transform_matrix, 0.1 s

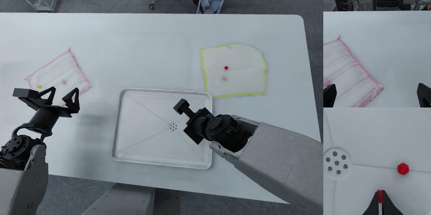R 367 -219 43, 18 23 -96, 78 -62 -1, 4. L 441 248 125, 93 0 -37, -1 -100 -2, 89. Camera 323 -145 541, 19 8 -98, 8 -99 -7
right matrix: 0.596 0.784 0.176 0.367 0.748 -0.621 0.234 -0.219 0.293 -0.008 -0.956 0.043; gripper: 0.004
left matrix: 0.371 -0.005 0.929 0.441 -0.020 -1.000 0.002 0.248 0.929 -0.020 -0.371 0.125; gripper: 0.089

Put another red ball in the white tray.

right matrix: 0.594 0.784 0.180 0.368 0.749 -0.621 0.232 -0.217 0.293 -0.003 -0.956 0.036; gripper: 0.000
left matrix: 0.371 -0.005 0.929 0.441 -0.020 -1.000 0.002 0.247 0.929 -0.020 -0.371 0.128
